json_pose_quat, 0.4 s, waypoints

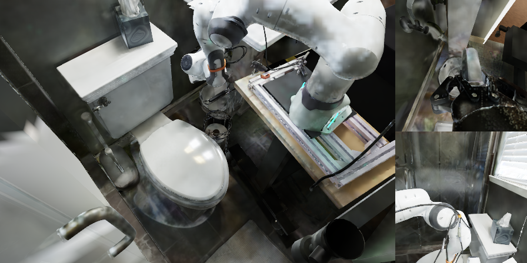R 11 -534 130, -66 -14 -74, -36 92 15, 57. Camera 601 274 1161, -26 -46 -85, -87 48 0
{"arm": {"position": [0.011, -0.534, 0.130], "rotation": [0.361, 0.200, -0.911, -0.004], "gripper": 0.057}}

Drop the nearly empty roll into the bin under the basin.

{"arm": {"gripper": 0.075}}
